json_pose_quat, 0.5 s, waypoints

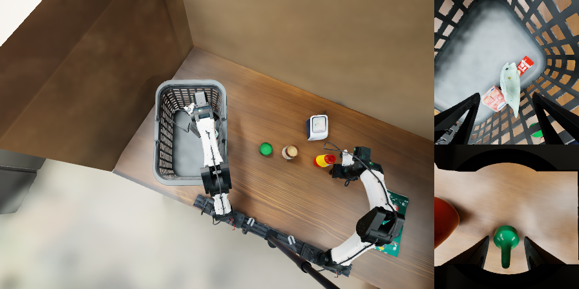R 409 -199 16, -2 0 -100, 28 -96 0, 62. L 336 502 135, 7 12 -99, 94 -35 2, 84. Camera 92 328 1199, 17 7 -98, 41 -91 0
{"right": {"position": [0.409, -0.199, 0.016], "rotation": [0.000, 0.990, 0.141, -0.010], "gripper": 0.062}, "left": {"position": [0.336, 0.502, 0.135], "rotation": [0.031, -0.820, -0.568, -0.063], "gripper": 0.084}}

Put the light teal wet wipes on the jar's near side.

{"right": {"rotation": [0.000, 0.990, 0.142, -0.010]}, "left": {"position": [0.335, 0.510, 0.084], "rotation": [0.058, -0.815, -0.572, -0.077]}}
